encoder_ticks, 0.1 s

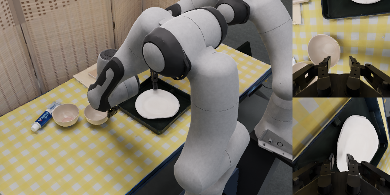R joints 5 42 2 -96 25 110 77, 549 -91 41, -45 37 -82, -62 53 58, 30. L joints 0 9 -2 -143 4 165 38, 526 227 112, 22 0 -98, -98 -3 -22, 43. Camera -222 719 1008, 52 -51 -68, -70 -72 0
2106,2523,2069,951,2336,3304,2928,30,2047,2156,2023,424,2089,3923,2480,43

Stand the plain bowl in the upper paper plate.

2106,2522,2069,951,2335,3304,2928,31,2047,2156,2023,424,2089,3923,2480,42
